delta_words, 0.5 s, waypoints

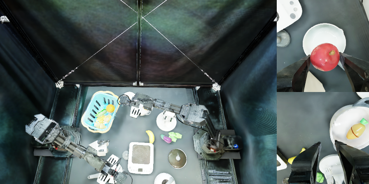R 16 1139 411, 1 100 -1, 35 1 94, 26. L -137 1137 57, 15 98 -9, -48 -1 -88, 52. Camera 1240, 1 90 44, 100 -1 0

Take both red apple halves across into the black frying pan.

R right 1 up 6 away 6 tipaway 1 close 1 L left 3 down 5 near 1 tipleft 1 close 11
